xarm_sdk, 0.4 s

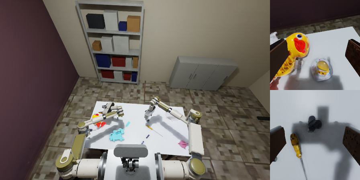R 539 -187 101, 0 0 -100, 74 -67 0, 79. L 599 368 150, 23 78 -58, 96 -28 0, 80. Camera -73 -5 1317, 65 -1 -76, 1 -100 2
right.set_servo_cartesian([538.6, -187.0, 100.9, -179.9, -0.1, 47.9])
right.set_gripper_position(803)
left.set_servo_cartesian([598.5, 368.4, 150.2, 179.8, -54.3, 73.6])
left.set_gripper_position(813)

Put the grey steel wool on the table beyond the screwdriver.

right.set_servo_cartesian([538.3, -187.5, 118.2, -179.9, -0.2, 47.9])
right.set_gripper_position(846)
left.set_servo_cartesian([600.9, 367.6, 152.2, 179.2, -54.2, 73.8])
left.set_gripper_position(810)
